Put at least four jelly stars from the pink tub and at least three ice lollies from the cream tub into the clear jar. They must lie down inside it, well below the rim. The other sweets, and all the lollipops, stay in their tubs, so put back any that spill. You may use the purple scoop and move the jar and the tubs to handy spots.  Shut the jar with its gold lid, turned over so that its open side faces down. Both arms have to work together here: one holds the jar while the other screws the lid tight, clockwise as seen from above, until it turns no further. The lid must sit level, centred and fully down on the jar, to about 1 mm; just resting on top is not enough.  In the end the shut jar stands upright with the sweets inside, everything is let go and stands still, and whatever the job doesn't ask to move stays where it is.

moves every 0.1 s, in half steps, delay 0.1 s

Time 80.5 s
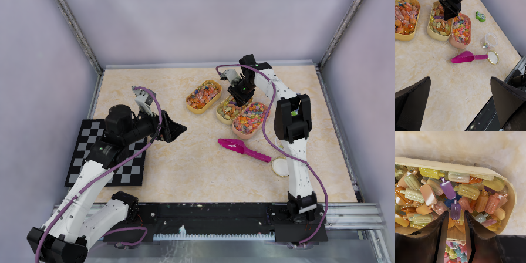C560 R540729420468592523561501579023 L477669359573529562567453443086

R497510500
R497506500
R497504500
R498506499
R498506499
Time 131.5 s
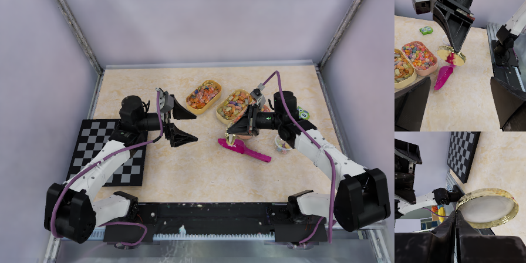C560 R519680358407528524532593516001 L495668353600504503503488401086

R498410455466464552500 L604476492518506494500
R503434461477470538500 L599484508511496496500
R505460471488478524500 L573488518507490498500
R507478482496486515500 L554486523507490498500
R506490489501490508500 L528486520507490498500
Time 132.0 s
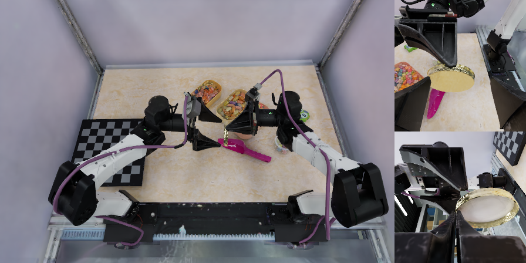C560 R517666353400504508504600496001 L514667348600502492493495400086

R507500495503494505500 L515486517507492498500
R505506497505496504500 L508488512505494497500
R507508498506498502500 L505488509505496497500
R506506499506498502500 L507488508
R504502501 L506490505
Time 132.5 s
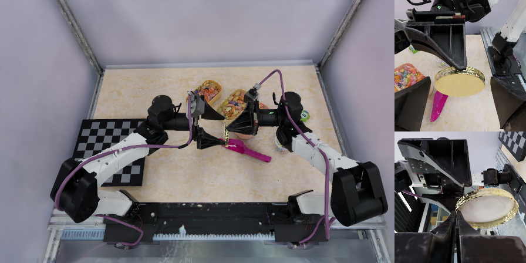C560 R517665352400502505502600495001 L515666350600502496496497400086

L506492505
L505494504
L503496503
hold
hold
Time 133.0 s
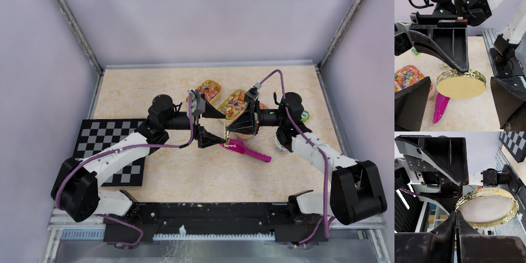C560 R518665352400501504501600498001 L516665350600501497497498400086

hold
L507506498500500503500
L517512495
L515518497
L510526498
L502526501
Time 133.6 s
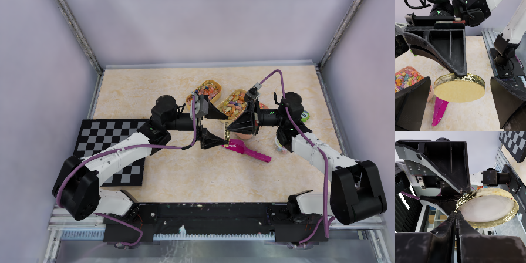C560 R518665352400501504501600498001 L519666350600502496496499400086

L497528500
L497528497
L495532496
L495530496495500503500
L495530496495500503500
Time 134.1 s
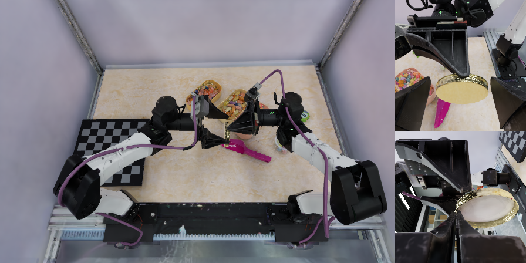C560 R518665352400501504501600498001 L519666350600501497497501400086

L495530496493500505500
L495530496493500505500
L495526496493500505500
L497518497
L498508499
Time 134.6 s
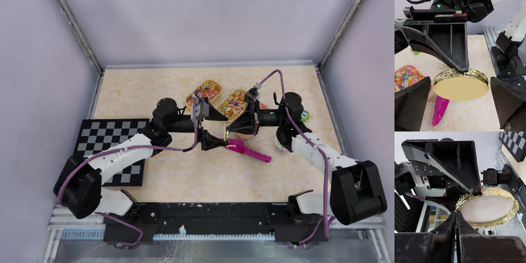C560 R518665352400501504501600498001 L519669350600502497497499400086

hold
hold
hold
L500500500499500502493
L500500500499500502493
L500500500499500502488
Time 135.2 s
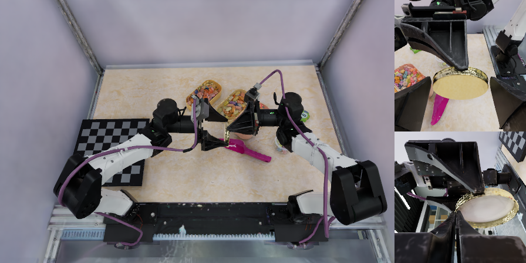C560 R518666352400501504501600498001 L519670350600502497497499400084

L500500500499498502489
L500500500499500502493
L500500500500500500493
L499500502500500500493
hold
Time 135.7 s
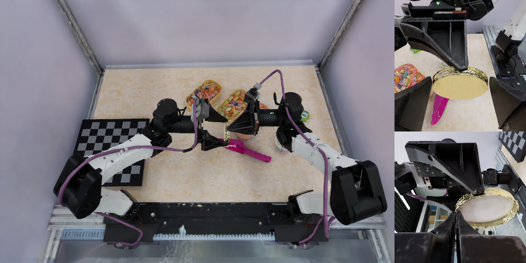C560 R518666352400501504501600498001 L519670350600502496497499400083

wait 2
R500500500500500500522
R500500500500500500522
R500500500500500500519
L500496500
L500494500
L500494500
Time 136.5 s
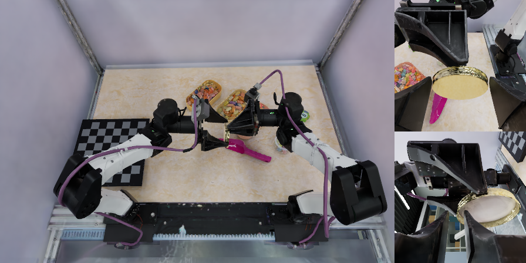C560 R518666352400501504501600498022 L518671350600503496497497400083

L502494501
R527498499 L502494501
R554500497 L502494501
R577510500511506496540 L472496509
R586518495522508495540 L445500514501498498490
R588536496543514488540 L439506525472486506490
R588554502557520484527 L446510523444474512490
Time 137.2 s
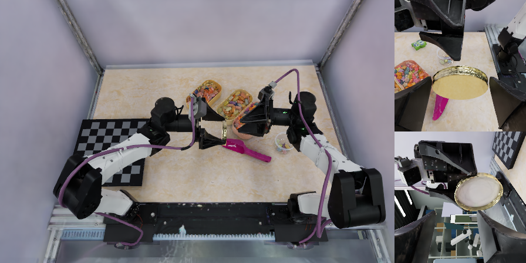C560 R528667355401502512502600501060 L516671352600503498498497400083

R589568508565526480522 L465512521419468517490
R588574509570530480511 L472520529401460521490
R587574506573530474500 L472520541394452523490
R586566505576528466500 L467522550389446523490
R586554505581528457500 L462534547387442522490
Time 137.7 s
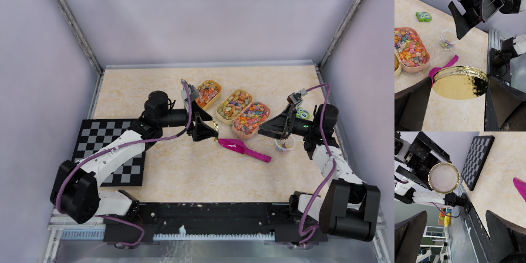C560 R549681359408506540520592534086 L508673359597516516522458412083

R584554501578526455500 L459544544386436521490
R583564493570526454500 L453548536387432522490
R584566491568528454500 L448540533388430520490
R580560487564526449500 L443534529394428520490
R577550485562524442500 L437534524397424520490
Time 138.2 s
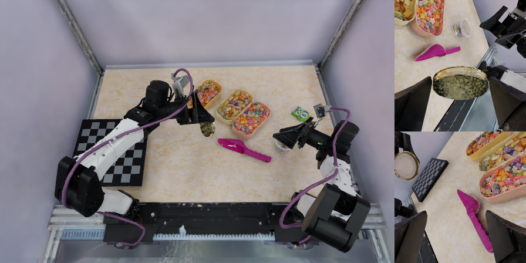C560 R568693361425509565555562556086 L501678369584543533553423465083

R575538486563524435500 L432536514400420519490
R572542481557524436500 L427536508402416519490
R552546480547520445500 L419534502404412520490
R535538485542516451500 L414532498406410521490
R522530492530506465500 L408528490412406524490
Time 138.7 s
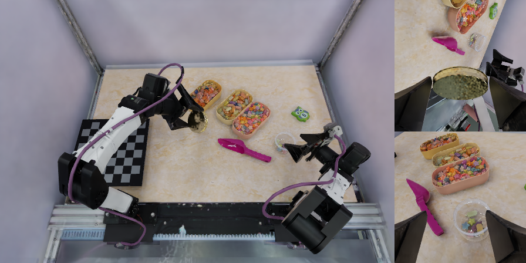C560 R584703358445510583583519553086 L489683373561570537562429534083

R522522498523500475500 L403526481416404527490
R520520504515496484500 L400524471422406530490
R510530500512494492500 L400520465426406531490
R500530500509492495500 L408518464436418528490
R494528498509492495500 L418518462443428526490
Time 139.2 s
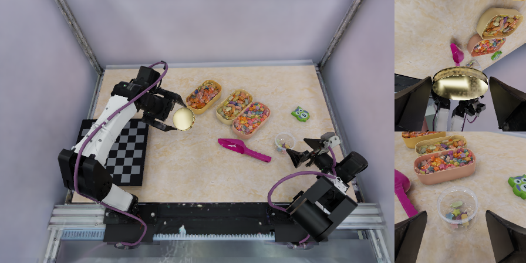C560 R588712357450510586587507549086 L474685374532591528537461584083

R494506501512490492500 L438514465455446520490
R494496501511490493500 L453510470465460518490
R493490499511490496500 L467506474476474511490
R491488498508492499500 L478504477482484509490
R490490497507492501500 L482502481488488506490
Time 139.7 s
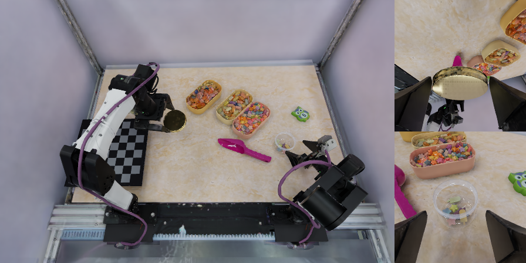C560 R588715358450509586587502550086 L466687371518597516516481597083

R488490496505492504500 L485500483491492505490
R490492497502492504500 L488500486491492505490
R493496497501494506500 L488500486492494504490
R496498499 L490498487492494504490
L492500491495496503490
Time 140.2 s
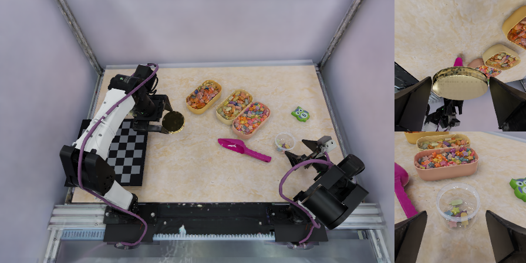C560 R587714357447507585585500553086 L465687370516598514513484598083

L497500495
hold
hold
hold
hold
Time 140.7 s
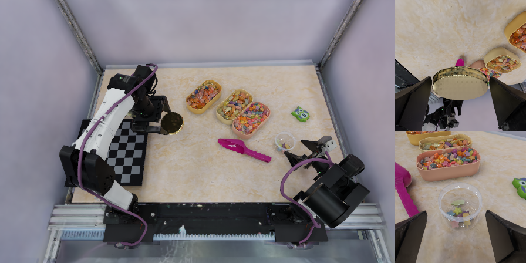C560 R587714357446506584584502554086 L464687369514598512511486598083

hold
R503512505
R504526508498498499500
R502540510498496499500
R501542511501494496500
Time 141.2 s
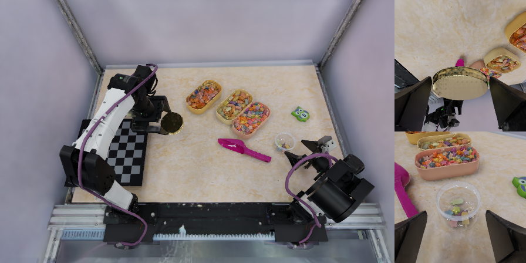C560 R587716357446507584584505554086 L464687369514598512511487598083

R504536514506494489500
R505534517510492488500
R505526517511492486500
R503522515511492486500
R500514513511492486500
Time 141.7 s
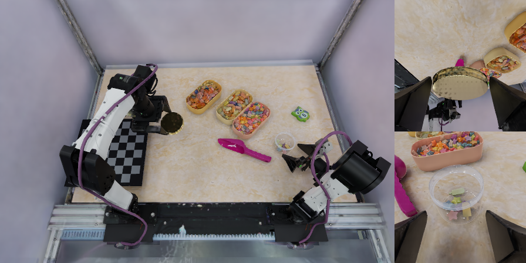C560 R587725359444508582583510555086 L464687369514598512511486598083

R498514512510492488500
R495518509508492491500
R492520509506492492500
R492512507506494492500
R493504505506494492500
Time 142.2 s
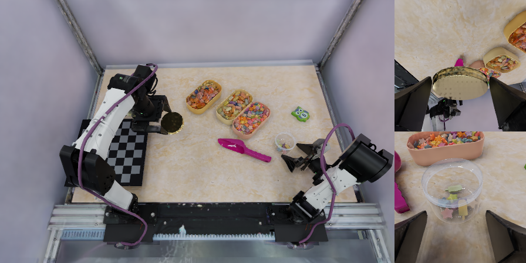C560 R588729360442508581581506558086 L464687369514598512511486598083

R497498503508496493500
R496498502504496495500
R496498502504496495500
R494500501
R493500499
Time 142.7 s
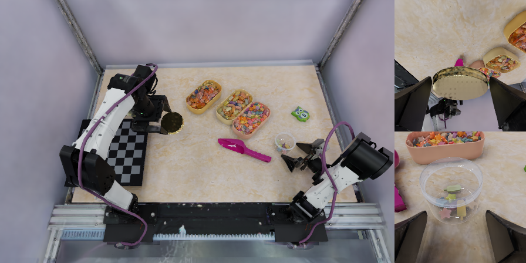C560 R588729361441508581581503559086 L464687369514598512511486598083

R494498498
R496498499
hold
hold
hold
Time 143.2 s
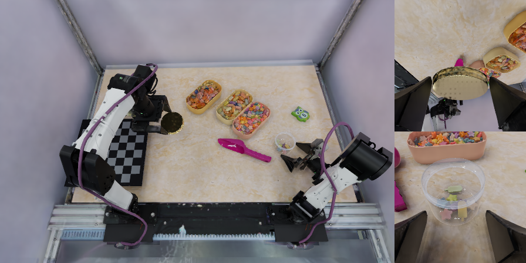C560 R587729361440508580580501560086 L464687369514598512511486598083

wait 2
R499500502
R496502505
R497502507500498500500
R495504509499498502500
R497504510499498502500
R500502513
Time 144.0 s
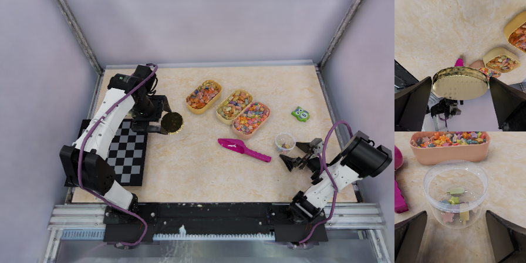C560 R586729362438507578579502562086 L464687369514598512511486598083

R500502513500498500500
R504502514
R504502514
R503504513
R501504511498502499500
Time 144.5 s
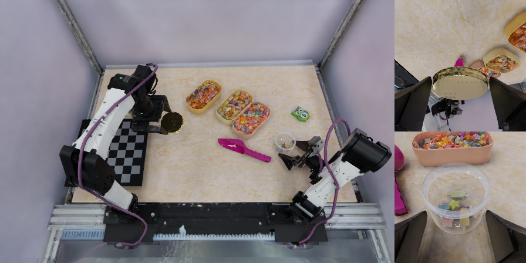C560 R585729363436506576577502564086 L464687369514598512511486598083

R503502513
R506502512500502497500
R507502513
R506504515
R504506514
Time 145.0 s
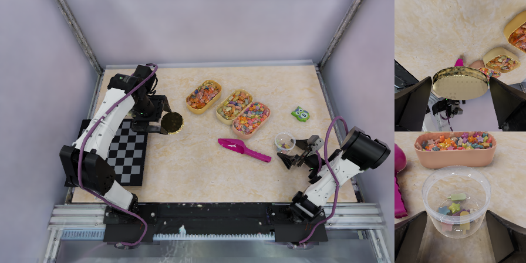C560 R583729364434506575575501566086 L464687369514598512511486598083

R502508514497504497500
R505508517
R505506517497504497500
R505508517497506497500
R503508518496506499500
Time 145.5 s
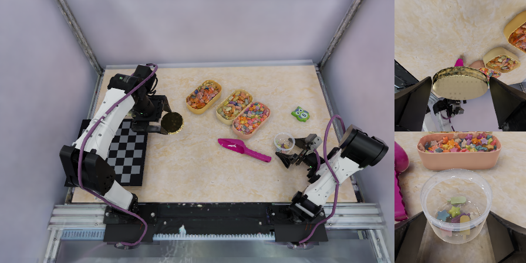C560 R581729365431506572572501569086 L464687369514598512511486598083

R502508517496506499500
R503510518496506499500
R503508518497506497500
R507508516498508499500
R510508513498508499500
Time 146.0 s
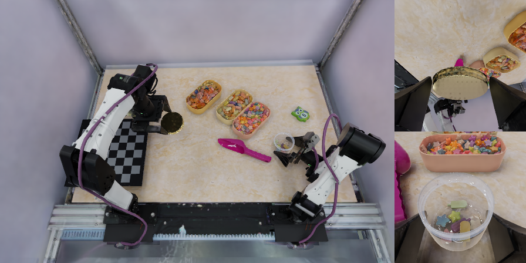C560 R579729367429506570570501571086 L464687369514598512511486598083

R513508513498510499500
R514504511497510497500
R514504511498510496500
R512506510497510497500
R512502510500508497500
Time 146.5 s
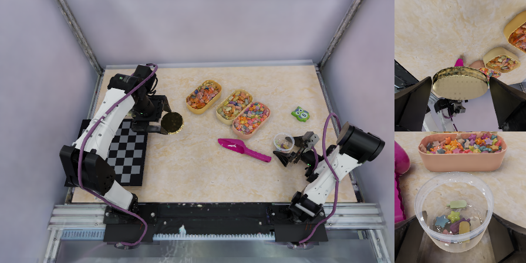C560 R579730367429506570571503571086 L464687369514598512511486598083

R509500508500506497500
R506500505
R503500503
hold
hold
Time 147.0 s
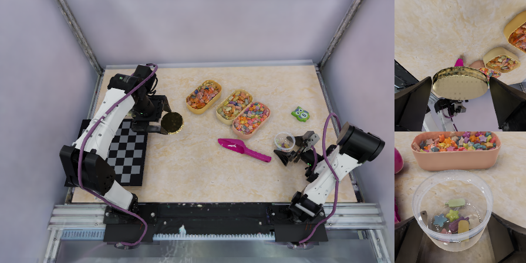C560 R581731368432507573573503568086 L464687369514598512511486598083

hold
hold
R500498500500500500460
R498498499500500500460
R498498499500500500460
R498500499500500500460
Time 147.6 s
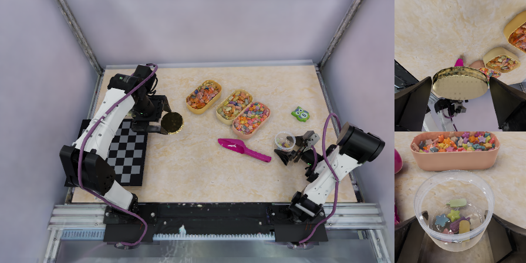C560 R581731368432507573573502568082 L464687369514598512511486598083

R498500499500500500460
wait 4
R500490500504500498490
R502478504507500495490
R502466507507498495490
R502456510505500497490
R500452510
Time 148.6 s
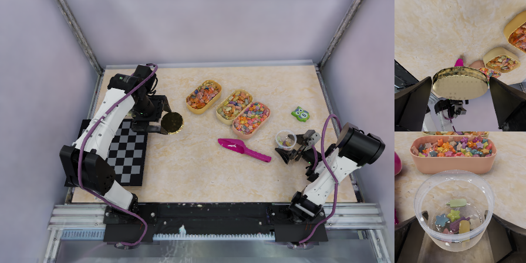C560 R582727369432506573573497568082 L464687369514598512511486598083

R497452507493500505490
R497450507490500510490
R498446512487500510490
R500450513486500512490
R500452513483502512490
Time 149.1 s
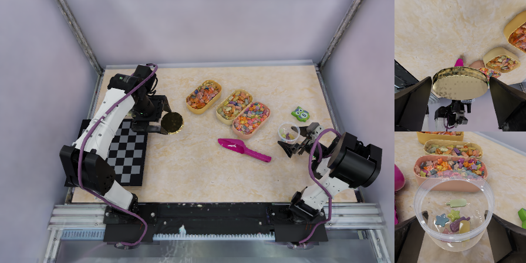C560 R581714371432505573572491569082 L464687369514598512511486598083

R498454512483502512490
R498452512482502513490
R499452514483502512490
R499450514484502513490
R491454521484502510490
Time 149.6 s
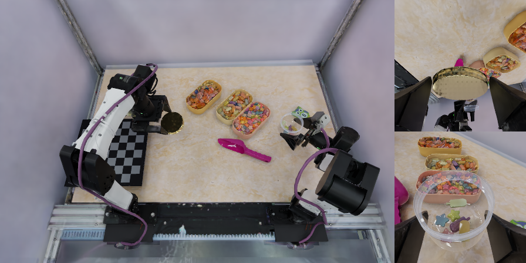C560 R581703373431506573572493569082 L464687369514598512511486598083

R483456527484502510490
R459472551487506503490
R439486569488510496490
R407508590492514488490
R392520605494520482490
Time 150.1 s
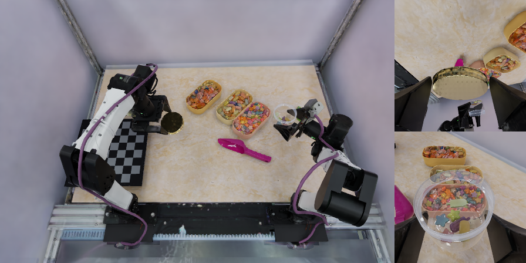C560 R571696380429509570570496571082 L464687369514598512511486598083

R379526603499526482490
R375524594505532484490
R372506576515536484490
R368488568523536488490
R366472546526538493490
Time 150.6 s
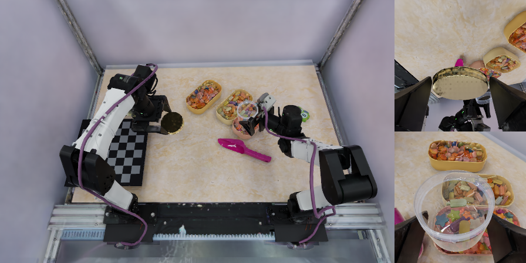C560 R539705389431522570570491571082 L464687369514598512511486598083

R365466524528538500490
R368464499529538505490
R369462484528538510490
R381458460526538516490
R391456441522538520490
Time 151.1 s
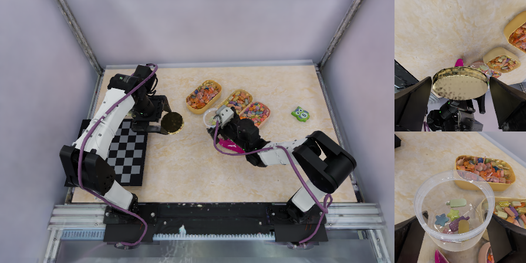C560 R506708382438520576573479565082 L464687369514598512511486598083

R406454432521536525490
R414458431517536527490
R422458463514534524490
R426460489511530524490
R432456527508526522490
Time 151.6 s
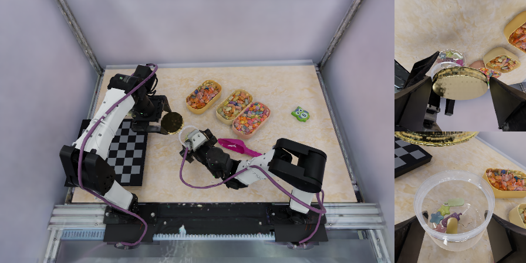C560 R484706364443511582578475557082 L464687369514598512511486598083

R434462547506520518490
R445470549503516515490
R456482542501510508490
R477498528499508504490
R491504521499506502490
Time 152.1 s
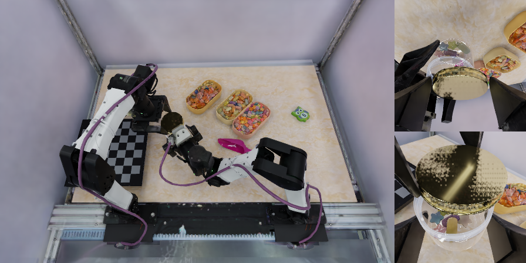C560 R472700368449503586584480551082 L464687369514598512511486598083

R499506517499506502490
R499504517499506504490
R499502517499506504490
R499500517499506504490
R499500514499506504490
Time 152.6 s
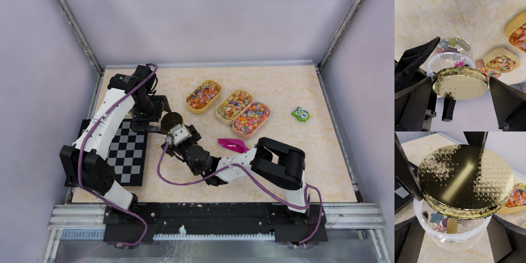C560 R471700369449504586584479550082 L464687369514598512511486598083

R501496511499504504490
R502498507
hold
hold
hold
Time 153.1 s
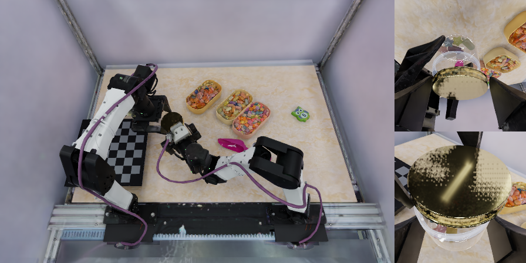C560 R471701371451504587585481549082 L464687369514598512511486598083

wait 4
L497506495502502491490
L495512491505502484490
L494514488509504476490
L495498493517506473490
R498492499 L500492497516508480490
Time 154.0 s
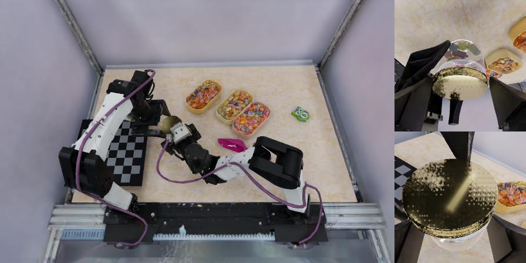C560 R471701371451505587585481549082 L463692367520597510509488599083

R498492499 L506496502514508486490
R498492499 L512498510513508490490
R498492499 L510500510511506493490
R498492499 L506498502508504496490
R498490499 L504496501507504498490
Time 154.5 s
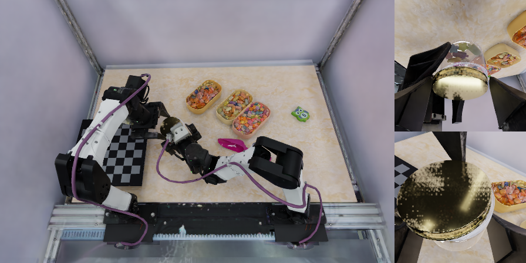C560 R472702371452505588585480548082 L463693367526596514509483598083

R497490497 L503494500507504498490
R497490497 L503494500504504498490
R497490500 L502494501504504498490
R497490500 L503494500504504498490
R497490500 L503494500504504498490
R498490499 L503494500
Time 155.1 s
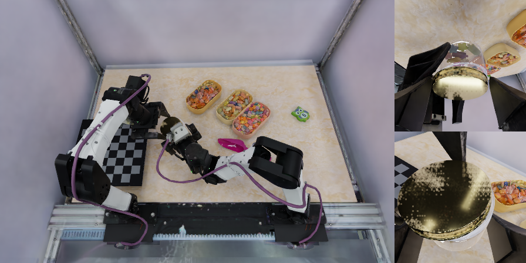C560 R472702371452505588585480548082 L463693367526595515510482598083

R497492500 L501494498
R498494499
R498496499
hold
hold
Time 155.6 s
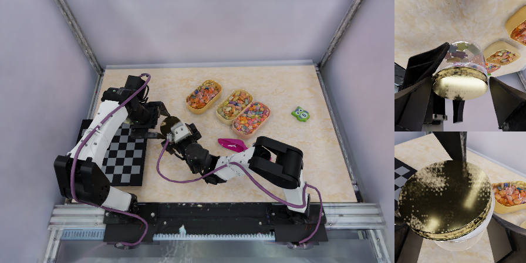C560 R472701371452504588586481548082 L463692367527595517511480597083

hold
L504502501
L507502503
L511502506
L512502510
L516502513
L519502515
L517502514
L516502513
L512502510
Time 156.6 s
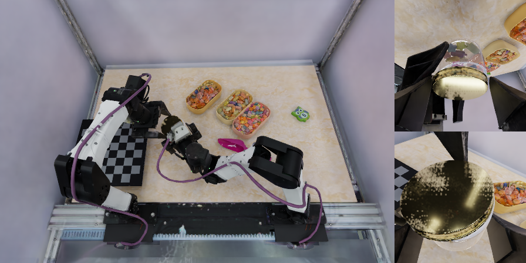C560 R472701372452504588586481548082 L463692368527595517511479597083

L512502510
L511502509495498506490
L511506509491498511490
L508508506490496515490
R497496497 L502510501489496517490
R495496496 L500508500490496512490
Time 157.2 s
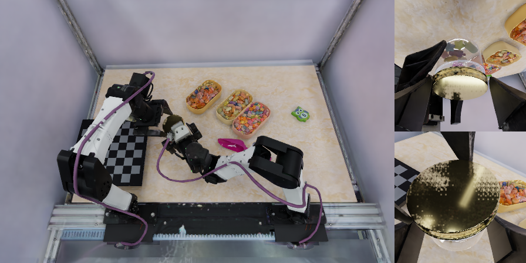C560 R472701372453505588586480547082 L465693369524596515512481597083

R495496496 L498504499492496509490
R495496496 L500504497495496506490
R497496497 L500504497496496505490
R497496497 L500502500496496505490
R497496497 L500502500
